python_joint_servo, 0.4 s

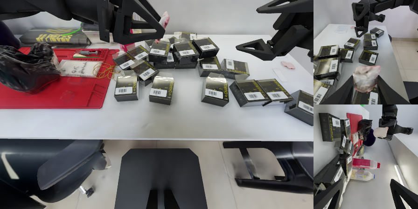R joints -99 74 106 -111 7 -3 -48, 479 -196 181, 9 99 -14, -1 14 99, 74. L joints 101 -50 -95 120 99 -19 -22, 442 22 206, 3 -93 -37, -100 -4 2, 35. Torso joints 140. Base. Camera 220 24 299, 49 0 -87, 0 -100 0
right.servo_j([-1.735, 1.297, 1.850, -1.930, 0.123, -0.054, -0.843])
right.gripper.move(0.074)
left.servo_j([1.759, -0.880, -1.652, 2.086, 1.722, -0.327, -0.377])
left.gripper.move(0.035)
torso.move(0.140)
base.move(0.000, 0.000, 0.000)

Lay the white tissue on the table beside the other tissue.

right.servo_j([-1.623, 1.216, 1.853, -2.031, 0.080, -0.263, -0.696])
left.servo_j([1.648, -0.786, -1.597, 2.102, 1.641, -0.238, -0.272])
left.gripper.move(0.031)
